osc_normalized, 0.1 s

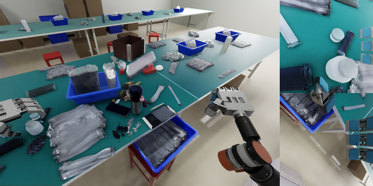R 561 -384 162, 15 -5 -99, -73 67 -14, 41, tips -99 -62 138, -102 -116 138, -77 -133 135, -51 -149 132. L 507 632 81, 15 32 -94, 97 -21 9, 102, tips -103 47 144, -132 167 143, -104 185 141, -73 196 139. Base. Head 0 41. Camera 126 1 652, 75 0 -66, 0 -100 1

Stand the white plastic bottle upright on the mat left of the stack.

[0.000, 0.000, 0.000, 0.000, 0.000, 0.000, 0.39, 0.000, 0.000, 0.000, 0.000, 0.000, 0.000, 0.000, 0.000, 0.000, 0.000, 0.000, 0.000, -0.006, -0.002, -0.028, -0.005, 0.006, 0.001, -0.41, 0.000, 0.000, 0.000, 0.000, 0.000, 0.000, 0.000, 0.000, 0.000, 0.000, 0.000, 0.000, 0.000, 0.000, 0.000, 0.000, 0.000]
